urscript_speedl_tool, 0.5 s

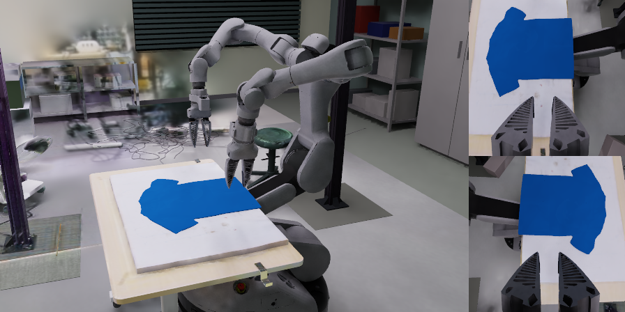R -148 658 1960, 2 98 -21, -94 -6 -34, 48. L 8 656 1518, -13 98 17, 94 6 34, 48. Camera 828, 0 34 94, 100 0 0

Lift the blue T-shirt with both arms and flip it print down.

speedl(in_tool([-0.001, 0.002, 0.000, 0.00, 0.00, 0.00]), a=5) # right
rq_move(150) # right
speedl(in_tool([-0.002, -0.002, -0.001, 0.00, 0.01, 0.00]), a=5) # left
rq_move(150) # left
